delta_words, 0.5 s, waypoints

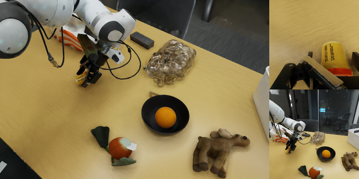R -219 715 679, -61 75 -28, -42 -1 91, 73. Camera 735, 1 75 66, 100 -1 0

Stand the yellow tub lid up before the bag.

R right 0 tipnear 1 close 40
